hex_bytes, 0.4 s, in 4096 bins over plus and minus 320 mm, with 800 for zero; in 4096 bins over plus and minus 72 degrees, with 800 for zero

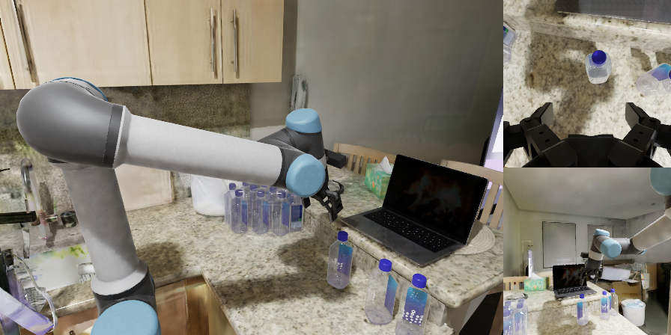R 187 389 791, 25 93 28, 63 7 -78, 85. Camera 882, 0 31 95, 100 0 0

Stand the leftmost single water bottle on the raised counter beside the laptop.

8BB8308BE80C88B70F003
